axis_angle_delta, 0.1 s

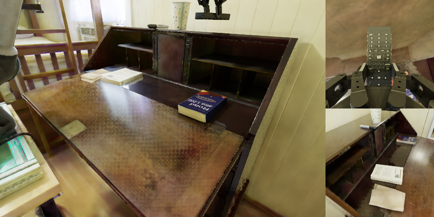R 735 -304 326, 37 -6 -93, -18 -98 0, 43. Camera 70 -665 294, 65 59 -47, 68 -73 2

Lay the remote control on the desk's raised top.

position: 1.7 0.2 -0.7; rotation: 0.00 0.12 -0.99 0.7; gripper: 0.3
